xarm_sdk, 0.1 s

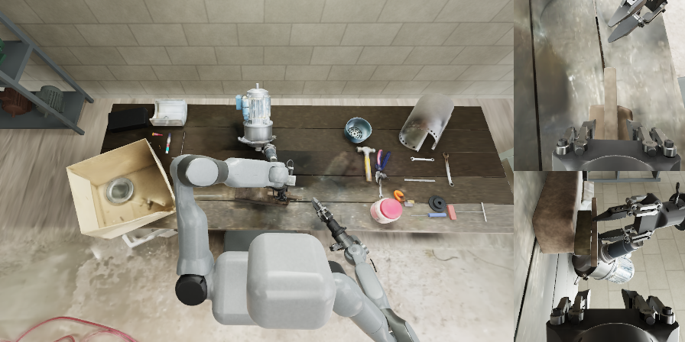R 339 -246 119, 82 57 2, -1 -1 100, 46. L 365 -112 113, -4 -26 -96, -99 15 0, 45. Camera 66 13 1278, 34 2 -94, 1 -100 -1
right.set_servo_cartesian([339.3, -246.3, 119.1, 89.1, -0.4, 124.6])
right.set_gripper_position(436)
left.set_servo_cartesian([365.3, -112.4, 112.8, -179.7, -15.5, -98.7])
left.set_gripper_position(430)

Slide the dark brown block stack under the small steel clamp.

right.set_servo_cartesian([339.3, -246.2, 119.2, 89.1, -0.4, 124.7])
left.set_servo_cartesian([370.5, -71.4, 111.4, -179.7, -21.8, -98.2])
left.set_gripper_position(764)
